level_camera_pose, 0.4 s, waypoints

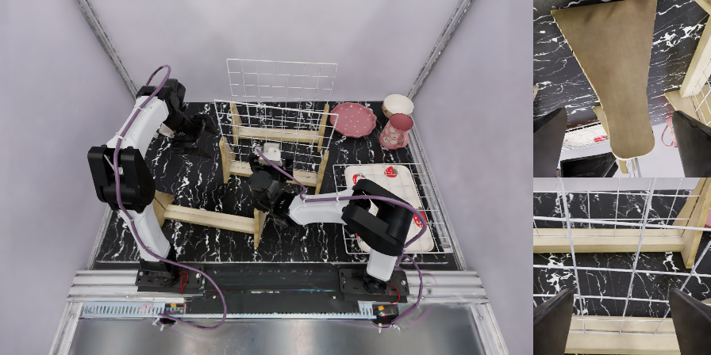R 19 683 475, 17 4 98, 98 -10 -17, 72. L -196 695 538, 28 95 13, 19 -19 96, 82. Camera 854, -1 86 51, 100 1 0
R505671369517504598598490483072 L451674384528595513519481596082

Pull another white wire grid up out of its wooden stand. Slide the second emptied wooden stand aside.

R503666369517501598598498483073 L452672387528594517518478596082
